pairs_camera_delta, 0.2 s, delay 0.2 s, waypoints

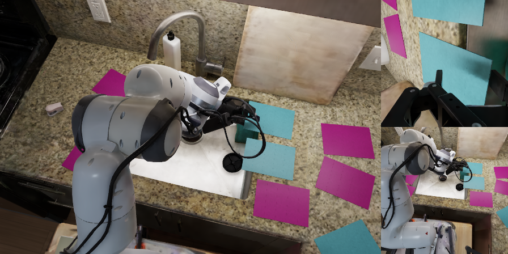R 223 -21 1144, 81 37 45, -55 24 80, 60. Camera 1023, 0 -46 -89

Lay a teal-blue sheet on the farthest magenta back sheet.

position x=+3 y=-3 z=+4 rotation rx=+0.3 ry=-1.3 rz=-1.2 grip=-1
